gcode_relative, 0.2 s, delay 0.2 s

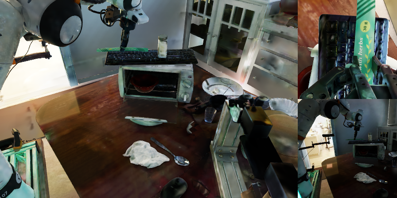R 551 458 260, -20 21 -96, 35 93 13, 27. Camera 256 -481 678, 34 72 -60, 91 -42 0

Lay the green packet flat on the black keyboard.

G91 G1 X0.0 Y-0.1 Z-7.2 A-0.2 B0.2 C0.0 S0.2
